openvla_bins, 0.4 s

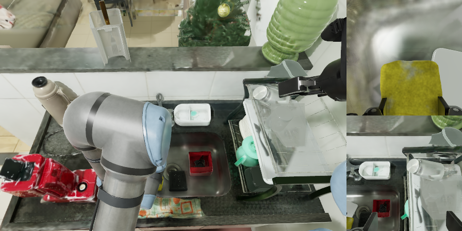R 297 -53 463, 0 7 100, 100 -2 1, 88. L -108 336 986, -15 53 84, 14 -82 55, 64. Camera 901, 1 -55 -84

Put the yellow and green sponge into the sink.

128 128 128 128 128 128 255 128 130 130 128 128 128 69
